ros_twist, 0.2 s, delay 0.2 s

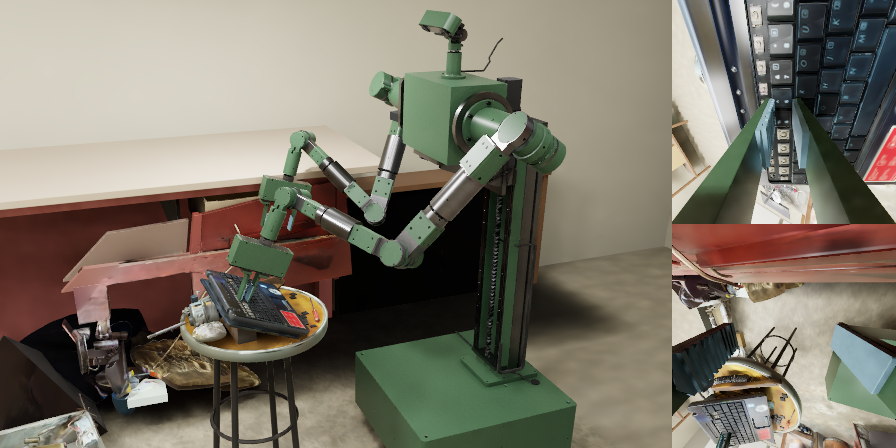R 394 -398 128, 28 1 -96, -96 -3 -28, 86. L 598 30 101, 41 0 -91, -91 -5 -41, 16. Camera 938 1681 909, -32 -88 -34, -94 34 0

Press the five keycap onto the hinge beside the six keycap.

right_twist: {linear: {x: 0.000, y: 0.000, z: 0.000}, angular: {x: 0.00, y: 0.00, z: 0.00}}
right_gripper: {position: 0.086}
left_twist: {linear: {x: 0.002, y: -0.002, z: 0.005}, angular: {x: 0.00, y: 0.00, z: 0.00}}
left_gripper: {position: 0.026}
